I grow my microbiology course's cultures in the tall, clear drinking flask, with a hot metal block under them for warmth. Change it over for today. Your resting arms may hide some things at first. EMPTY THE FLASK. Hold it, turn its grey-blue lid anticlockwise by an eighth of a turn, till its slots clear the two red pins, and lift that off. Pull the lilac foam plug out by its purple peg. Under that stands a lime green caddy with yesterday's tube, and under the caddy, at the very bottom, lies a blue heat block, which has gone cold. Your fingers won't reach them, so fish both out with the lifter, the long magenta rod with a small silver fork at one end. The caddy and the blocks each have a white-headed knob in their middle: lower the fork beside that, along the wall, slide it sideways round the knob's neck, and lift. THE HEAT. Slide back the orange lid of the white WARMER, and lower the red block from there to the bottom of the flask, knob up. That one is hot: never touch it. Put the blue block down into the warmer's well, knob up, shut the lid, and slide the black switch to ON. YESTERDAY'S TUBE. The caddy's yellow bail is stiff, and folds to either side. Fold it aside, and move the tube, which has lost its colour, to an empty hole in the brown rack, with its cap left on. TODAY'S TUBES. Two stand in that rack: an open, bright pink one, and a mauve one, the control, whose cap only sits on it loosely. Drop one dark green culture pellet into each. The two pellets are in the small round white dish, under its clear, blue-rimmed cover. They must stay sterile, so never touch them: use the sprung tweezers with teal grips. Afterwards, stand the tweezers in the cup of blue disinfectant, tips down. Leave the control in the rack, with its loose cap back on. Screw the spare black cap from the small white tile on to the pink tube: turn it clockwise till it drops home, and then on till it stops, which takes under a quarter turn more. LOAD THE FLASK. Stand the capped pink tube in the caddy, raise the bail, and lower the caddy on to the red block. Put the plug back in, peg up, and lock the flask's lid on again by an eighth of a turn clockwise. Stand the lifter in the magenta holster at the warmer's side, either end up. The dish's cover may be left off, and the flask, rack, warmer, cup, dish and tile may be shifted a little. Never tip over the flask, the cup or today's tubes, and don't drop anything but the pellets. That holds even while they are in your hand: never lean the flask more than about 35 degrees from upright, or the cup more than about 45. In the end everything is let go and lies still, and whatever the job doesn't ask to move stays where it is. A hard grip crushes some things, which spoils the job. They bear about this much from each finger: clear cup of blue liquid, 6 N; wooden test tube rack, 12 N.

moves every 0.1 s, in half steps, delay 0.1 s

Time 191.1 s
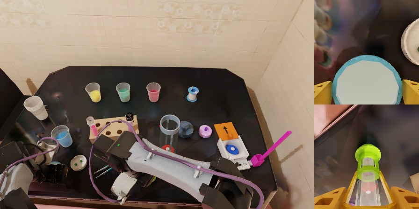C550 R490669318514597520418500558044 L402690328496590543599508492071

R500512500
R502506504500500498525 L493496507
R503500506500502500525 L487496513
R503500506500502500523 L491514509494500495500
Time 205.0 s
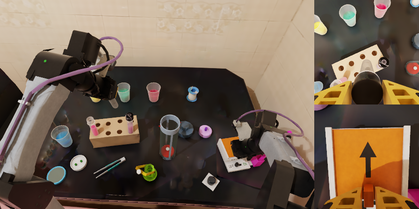C550 R582684346494594533599501517010 L460620367514584553597500475029

R500502474484500497519 L486516541494500499490
R500502476486500497516 L476530546488498501490
R498492496 L481528532488500501490
R497478510 L481538518486502501490
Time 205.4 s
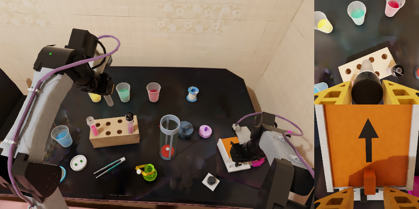C550 R583686340496597522599501516028 L455627376510587548598501478029

R495470514508498501500 L481540512488502501490
R495468510506500501500 L481540512490502501490
R495460510 L480556502494500501490
R493454513 L488562495500502498490
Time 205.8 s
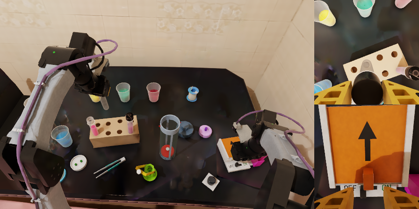C550 R583683341496597522599501516028 L450634377507591541598502479029

R493458513506500501500 L495540494506502497490
R493464513506500501500 L502498500520502494490
R491472511506500501500 L509468507527502492490
R491474511508500501500 L508470501523502492490
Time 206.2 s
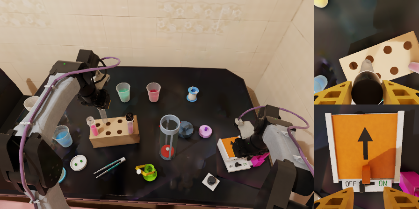C550 R584678342496598522599501516028 L448648375506594535598502479029

R491478513508500501500 L510474501520502494490
R491480513510500501500 L510482501516502495490
R491482513510500501500 L510482499514502495490
R491484513510500501500 L510478497512502495490
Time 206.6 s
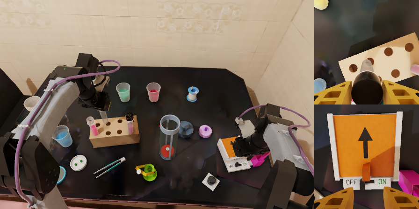C550 R584678342496598521599501516028 L448651375506593536598502479029

R491484513510500501500 L510476497512502495490
R491484513510500501500 L510478495512502495490
R493484513510500501500 L510480495512502495490
R495486510508500499500 L507478493510502495490
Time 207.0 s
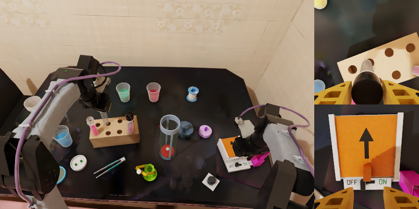C550 R583677342496597522599500517028 L448652376506593536598502479029

R497490508506500501500 L507478493510502495490
R497496506 L507478493508502495490
R499498506 L507478493508502495490
R499498506 L505474494508502497490
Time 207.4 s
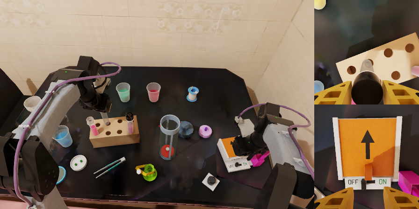C550 R583676342496597523599500517028 L449652376507593536598501478029

R501498506 L505474494508502497490
R500498504 L505476494508502497490
R502500504 L506478495508502497490
R502500504 L506484497506502497490
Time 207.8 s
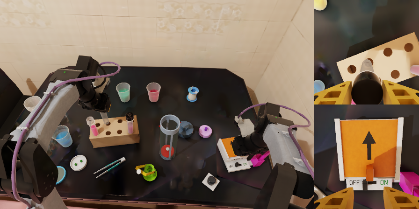C550 R582676342495597524599501517028 L449650375507592539598501478029

R502500504 L506494501
L506502503
L504504504
L504504502
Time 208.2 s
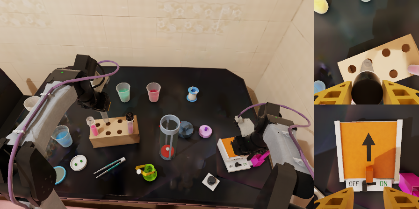C550 R583676343495597525599500517028 L449649375508591540597501478029

L502504502
L500504502
L500504502
L500504502
L500504500
hold
hold
hold
L500504500
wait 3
L500508502
L500514504496500500490
L500514504
L500516504494500501490
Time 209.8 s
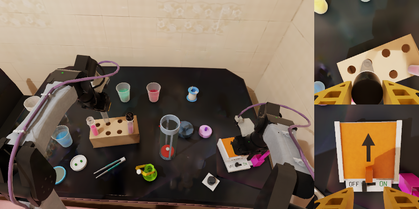C550 R583676343495597525599500517028 L449649375508591540597501478029

L503522506492500501490
L503522506494500501490
L503522506494500501490
L501520506494498501490
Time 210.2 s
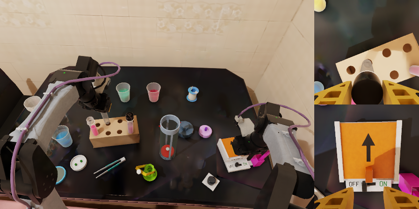C550 R583676343495597525599500517028 L449651375508592538597501478029

L500520504494498501490
L500518504494498501490
L500514502
L498510502
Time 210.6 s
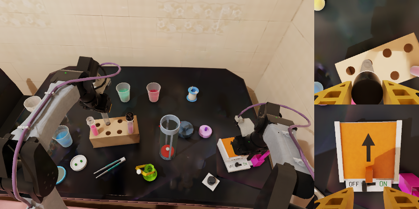C550 R583676343495597525599500517028 L449652375508592537597501478029

L498510502
L500510502
L504514500500500500490
L506514495504500500490
L503512494506500499490
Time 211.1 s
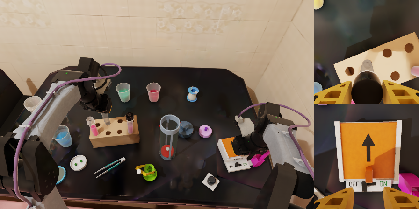C550 R583676343495597525599500517028 L449655375508593536597500477029

L503502492512500499490
L503508490512500499490
L503508492508500499490
L504506496
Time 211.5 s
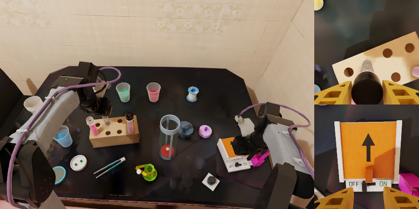C550 R583676343495597525599500517028 L449655374509591541597501477029

L506506497
L504506498
L504506498
L504506498
L504506498
L504506498
R502510496502506498500 L504506498502500502518
R503520492506512495500 L504506498502500502518
R505524484511524493500 L504496498506500499516
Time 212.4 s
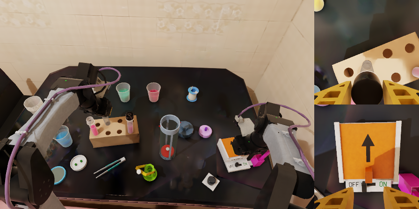C550 R583676344496596526599500516028 L449657374509591541597501477045

R504522474517532492500 L502476502512500499500
R506508471527538490500 L501450506522498498500
R508500475533542489500 L498434504528498498500
R509498487527532490500 L498434500526498498500
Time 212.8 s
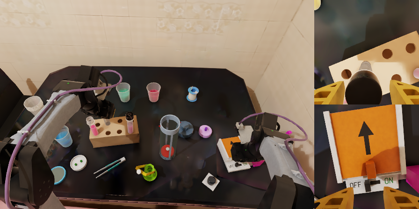C550 R582680338502594534600498500028 L450657374509590543597501477045

R509502489527532492500 L498436500524498498500
R509506487530534493500 L498448498520498498500
R505508486524528494500 L498462496514498499500
R505504490526528494500 L498466496512498499500
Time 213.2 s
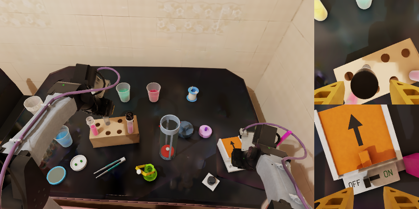C550 R582682334510590542599497485028 L450652374510586549597501477045

R506502497528526494500 L498466498512498499500
R503508494526526496500 L498466498512498499500
R506508495526524496500 L498466496510498499500
R506506501528524496500 L498466496510498499500
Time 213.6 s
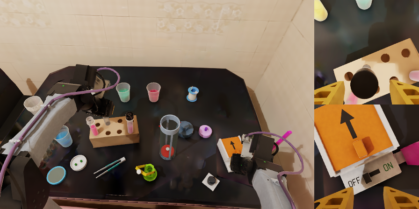C550 R582684332515586550596498473028 L450652375511586550597502477045

R506506501524520496500 L498470498510498499500
R505496506520514496500 L498480500506498499500
R505486512518510496500 L498492502
R505486510514508495500
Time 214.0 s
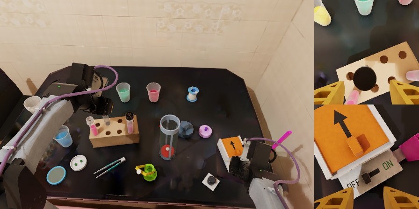C550 R582685332519582554594501466028 L450648374511584554597502478045

R502492504510506495500
R502496500508504495500
R504498500508502495500
R504498498506502495500
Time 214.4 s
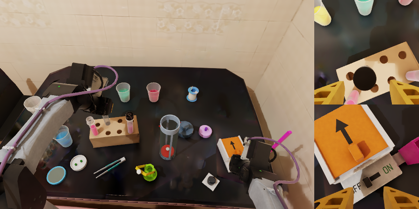C550 R582684333519581556594502465028 L450648374511584554597501478045

R502498498506502495500
R502498498504502496500
hold
hold
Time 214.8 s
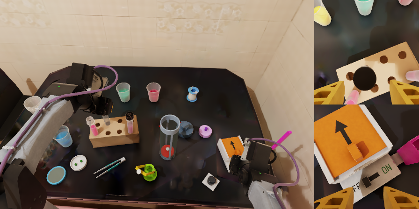C550 R583684333521579557594501465028 L450648374511584554597501478045

hold
hold
hold
L500504500
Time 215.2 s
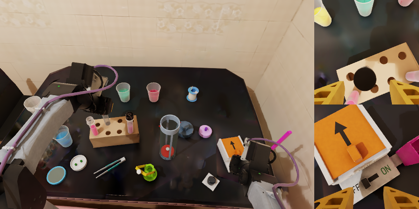C550 R583684333522579558593500464028 L450647374511583554597501478045

L500506500
L500506500
R503500510 L500506500
R506498520 L500506500
R506508524492500503500
R506516526488500503500
R506522524486498505500
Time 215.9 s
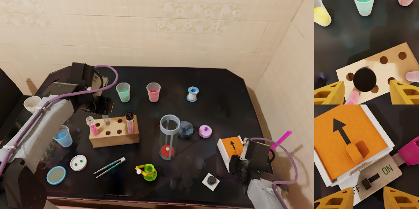C550 R583687334520582554593500464028 L450648374511584554597501478045

R503528516484498505500
R503526510486500505500
R503520508490498503500
R503506512
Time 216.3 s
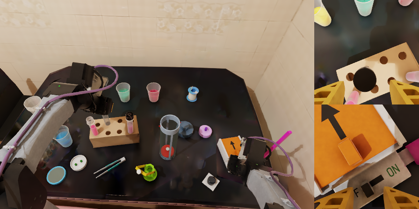C550 R582692334518586547594500465028 L450648374511584554597501478045

R503498514
R503496514
R503494514
R505494514
R503494512
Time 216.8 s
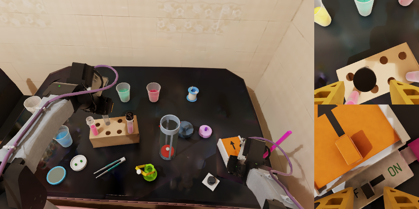C550 R582692334518587547594500465028 L450648374511584554597501478045

R503496510498500500472
R501498506498500500472
R502500502498500500488
R502500502500500500488
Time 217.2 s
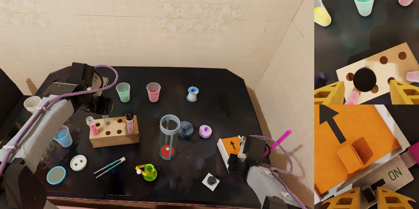C550 R583692335518587546594500465013 L450648374511584554597501478045

R502500502500500500488
R510504505
R519508506502498502490
R529508508
R539510509
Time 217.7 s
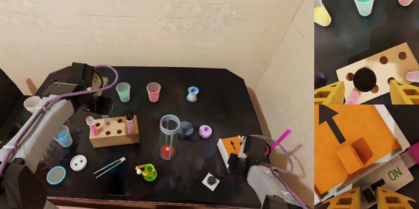C550 R583692335517587546594500465014 L450648374511584554597501478045

R541510508502500500490
R539510507
R529510506
R522510504
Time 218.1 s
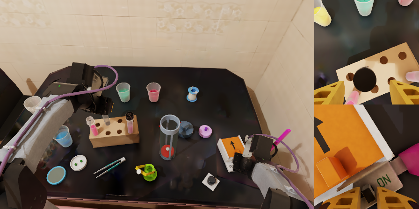C550 R587692336515588546594501466013 L450648374511584554597501478045

R522510504
R522510504502504496490
R514504505502504496490
R508498505
R508498505504504496490
R510498503502504496490
R512498503502504496518
R512498503502504496518
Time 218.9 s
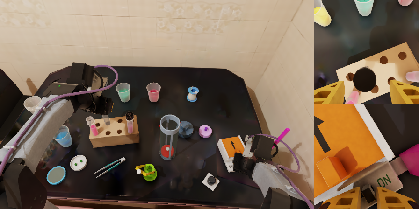C550 R587692336515588546594501467015 L450648374511584554597501478045

R512498503504504496515
R506498505
R503498506
R503498506
R498492498502502502500
R495486488
R488470479500502502500
R481454468
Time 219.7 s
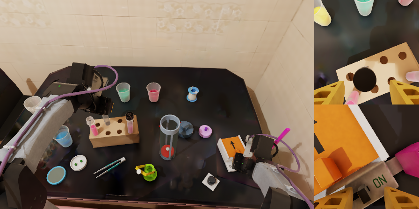C550 R588691336518587546594499465030 L450648374511584554597501478045

R476446458
R474450452492500505500
R476464458490500505500
R477478462488498505500
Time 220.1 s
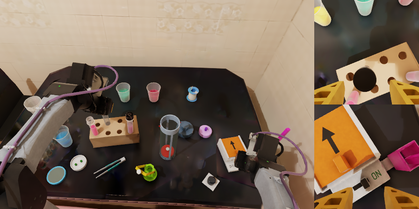C550 R587681334520584551594499465030 L450648374511584554597501478045

R479494466488498505500
R481500470488500505500
R484502473490500505500
R484502475490500505500
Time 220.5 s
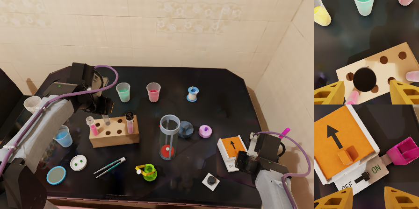C550 R586680333519585549594500465030 L450648374511584554597501478045

R486500477492500505500
R486500479492498503500
R488500481492498503500
R491502485492500503500
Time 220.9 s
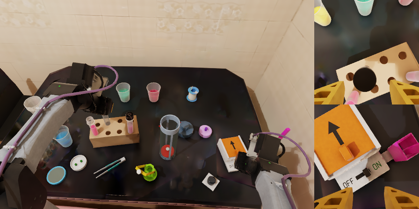C550 R585680331518586549594500465030 L450648374511584554597501478045

R495504488494500503500
R497502494
hold
hold
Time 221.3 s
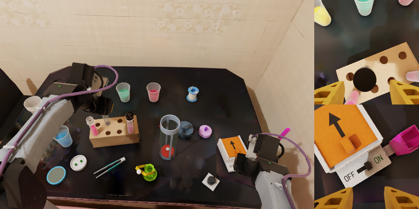C550 R584680329517587546594500465030 L450648374511584554597501478045

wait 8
L500500480496504502500
L503502462492506505500
L504496433491510507500
L502484409489514509500
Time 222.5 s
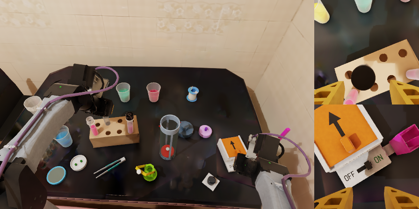C550 R584680329517587546594500465030 L451651372511586550597502476045

L499472418495512508500
L498464412495516510500
L500472406491522513500
L501484402485524515500
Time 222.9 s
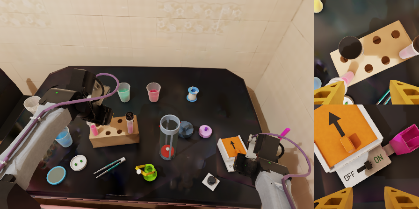C550 R584680330517587546594500465030 L452648361511588546595504469045

L501496400484530519500
L501506402482534522500
L500524410480536524500
L499536422482538524500
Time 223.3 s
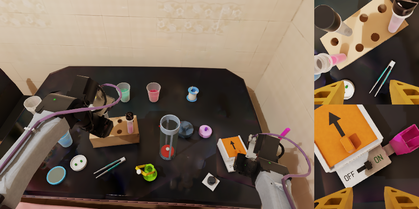C550 R584680330517587546594500465030 L454650348510592537589509454045

L496554436480538524495
L495564444480538522495
L494544458485530517500
L495548468485528515500
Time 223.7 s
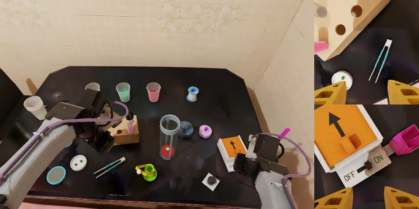C550 R584680330517587546594500465030 L454661340505597524578511439041

L498558478487528515500
L498562482487526515500
L501572486485526513500
L501568494487524513500
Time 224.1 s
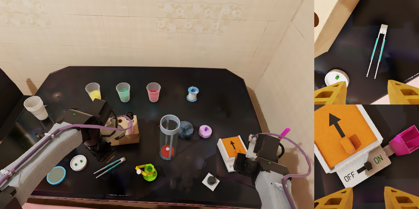C550 R584680330517587546594500465030 L454671336500599516569511429041

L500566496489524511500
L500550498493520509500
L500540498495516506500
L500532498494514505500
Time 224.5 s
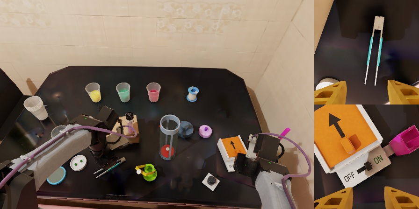C550 R584680330517587546594500465030 L454681335497599510562510423041

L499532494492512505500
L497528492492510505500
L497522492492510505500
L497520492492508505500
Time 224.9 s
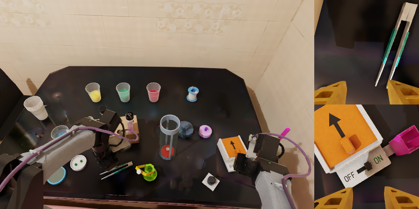C550 R584680330517587546594500465030 L454685335496600508559509420041

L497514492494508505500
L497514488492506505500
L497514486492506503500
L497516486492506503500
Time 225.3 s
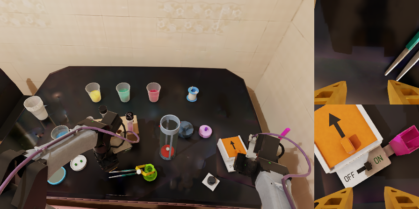C550 R584680330517587546594500465030 L454688335495600507558509419041

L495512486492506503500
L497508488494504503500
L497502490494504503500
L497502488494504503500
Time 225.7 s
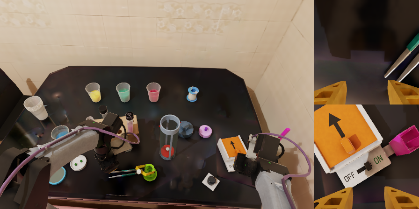C550 R584680330517587546594500465030 L454689335495600506557508418041

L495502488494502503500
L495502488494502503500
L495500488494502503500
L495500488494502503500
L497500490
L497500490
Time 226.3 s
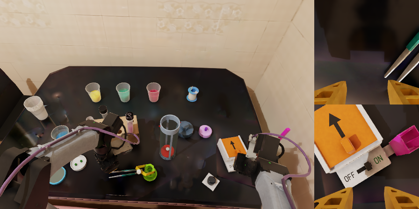C550 R584680330517587546594500465030 L454689335494600505556507417041

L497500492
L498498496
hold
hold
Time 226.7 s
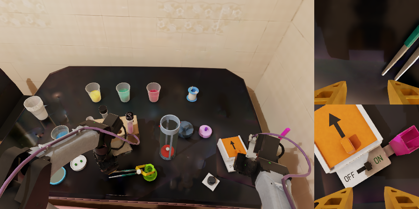C550 R584680330517587546594500465030 L454689333493600503556506417041

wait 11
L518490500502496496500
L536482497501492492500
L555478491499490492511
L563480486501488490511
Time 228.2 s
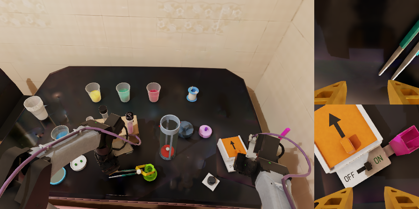C550 R584680330517587546594500465030 L457688333494600504555507417046

L561486483499488490506
L545494482497488492500
L537498483495486492500
L533502485493484493500
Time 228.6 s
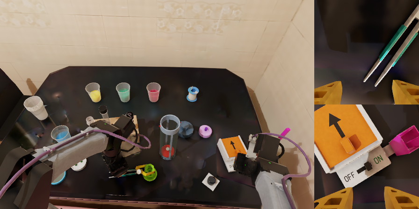C550 R584680330517587546594500465030 L464687331495600505557507418051

L533506483494486495500
L531508483492486495500
L529506483494488495500
L525506486494488495500
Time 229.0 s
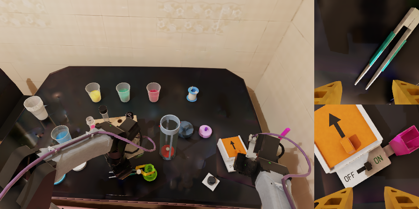C550 R584680330517587546594500465030 L467688329494600503560506420051

L523508490495490494500
L521512492495492494500
L520510494495492492500
L518508496495494492500
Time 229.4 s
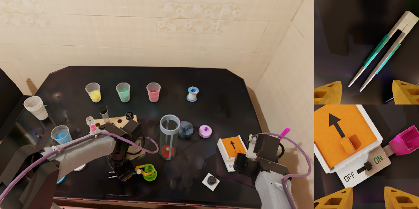C550 R584680330517587546594500465030 L468689328493600502562506422051

L516506497497494492500
L516506499497496492500
L516504499497496492500
L516504499497496492500
